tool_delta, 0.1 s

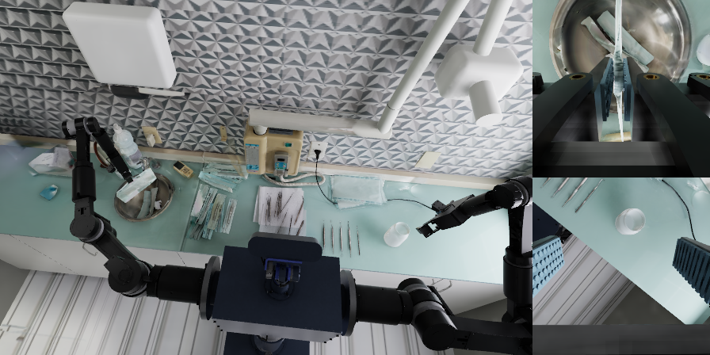R 566 895 435, 3 96 27, 80 -19 57, 84. L -602 1126 752, 0 100 0, -65 -1 76, 8. Camera 1298, 2 83 56, 100 -2 0

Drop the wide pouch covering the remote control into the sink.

R500500500500500500500 L500500500500500501515
